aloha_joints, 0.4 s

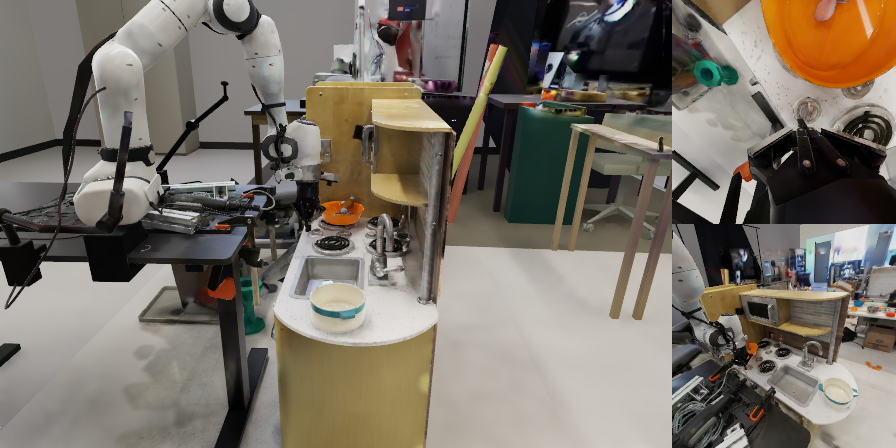R joints 34 50 -4 -124 26 173 124, 449 217 26, 0 0 -100, 88 -48 0, 0. Camera 664 -1162 564, -8 93 -35, 100 9 0
[0.592, 0.867, -0.065, -2.168, 0.446, 3.016, 2.172, 0.00]

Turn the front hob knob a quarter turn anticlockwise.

[0.582, 0.875, -0.067, -2.154, 0.435, 3.007, 2.138, 0.00]
